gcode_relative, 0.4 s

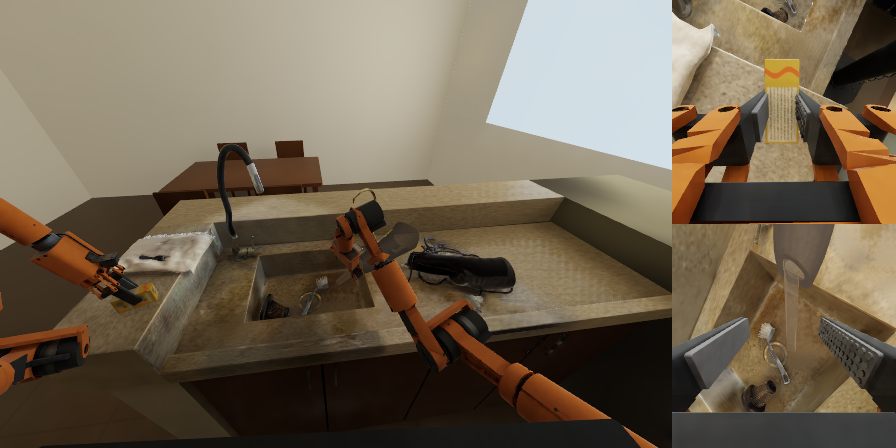R 609 -52 230, 49 -7 -87, -70 -62 -34, 72. L 425 498 339, 10 -30 -95, -88 -47 6, 25. Base. Camera 53 0 791, 83 -2 -56, -3 -100 -1

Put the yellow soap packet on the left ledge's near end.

T2 G91 G1 X-28.5 Y18.8 Z4.6 A1.2 B-3.6 C-9.4 S19.9
M100 (base) 0.0 0.0 0.1
